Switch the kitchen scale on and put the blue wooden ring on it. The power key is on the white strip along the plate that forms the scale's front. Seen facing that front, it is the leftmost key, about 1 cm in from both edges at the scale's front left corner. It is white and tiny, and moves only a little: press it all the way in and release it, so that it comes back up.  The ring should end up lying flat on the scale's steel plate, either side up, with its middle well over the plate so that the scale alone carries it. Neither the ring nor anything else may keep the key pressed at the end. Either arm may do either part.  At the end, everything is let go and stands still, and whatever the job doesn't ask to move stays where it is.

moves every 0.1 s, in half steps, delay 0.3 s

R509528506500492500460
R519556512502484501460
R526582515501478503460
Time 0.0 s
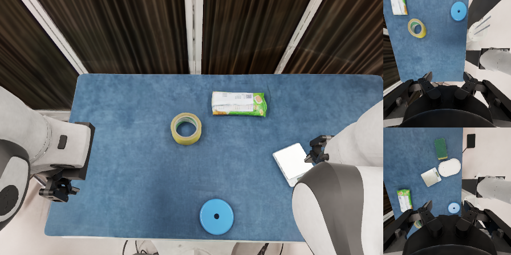C569 R561639270502600495495495400085e556551156 L437636277500600499496499400085e431552159

R535600514499476502460
R537608515497474501460
R537606515498472499460
R535606516500472500460
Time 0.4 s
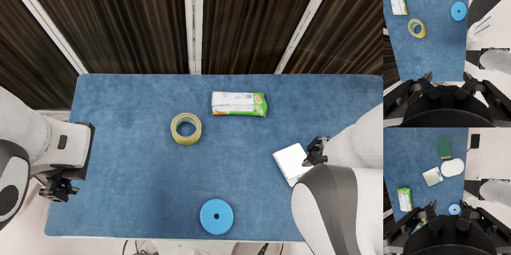C569 R564646273501600498503498400053e556550159 L437636277500600499496499400085e431552159

R533606515500472500465
R531604515499472502475
R530606512497470501484
R527608513497470501493
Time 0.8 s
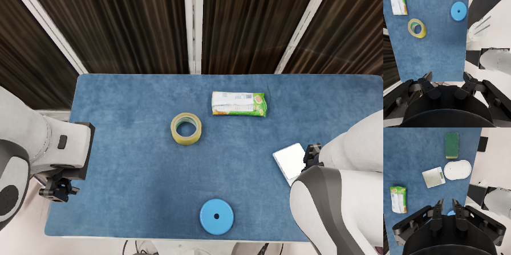C569 R568660275501600499515499401016e558547169 L437636277500600499496499400085e431552159

R525608512498470499500
R521610513500470500500
R520610510500470500500
R518604509498472499499
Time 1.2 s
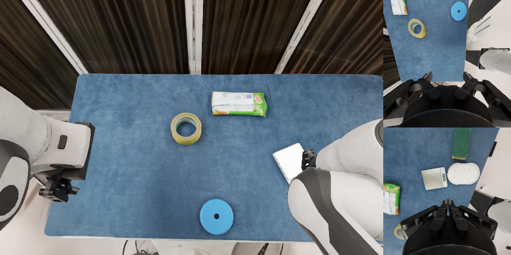C569 R573674277499600499528500404001e560544181 L437636277500600499496499400085e431552159

R513582505497480501499
R507572505497484501499
R504562506499488502499
R501554507499490502499
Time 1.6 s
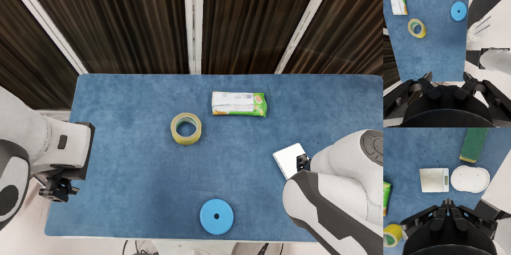C569 R575687278500600500540500408001e562544196 L437636277500600499496499400085e431552159

R501550507499492502499
R501544507499494502499
R503538508
R503534508
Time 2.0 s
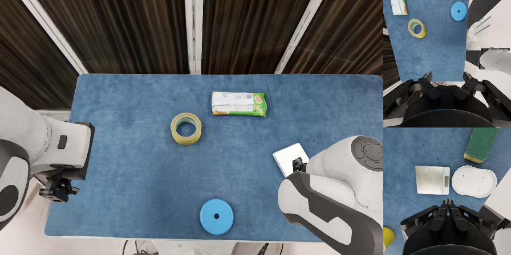C569 R576694278499600500544500410001e562545205 L437636277500600499496499400085e431552159

R504532506498496499499
R504532506
R502532505500494500499
R502526505
